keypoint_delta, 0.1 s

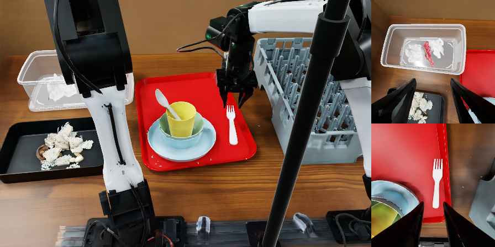R 128 540 687, -3 100 1, 100 3 -2, 38. L -256 427 757, -20 82 53, 97 10 20, 65. Camera 626, 0 67 75, 100 0 0

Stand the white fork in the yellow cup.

R499515505502502498511499495 L500500500504500501496500499
